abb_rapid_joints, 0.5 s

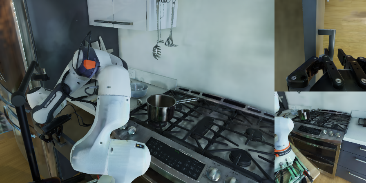R joints 59 31 49 -121 -48 132 28, 545 139 -71, 3 -14 -99, -36 92 -15, 28. Camera -466 156 645, 80 -44 -41, -48 -88 0
MoveAbsJ [58.9,31.1,48.9,-121.3,-47.8,132.3,27.7], vmax, fine, tool0;
g_MoveTo 27.8;

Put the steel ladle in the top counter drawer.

MoveAbsJ [32.9,17.1,67.9,-134.5,-31.4,150.2,15.8], vmax, fine, tool0;
g_MoveTo 28.3;
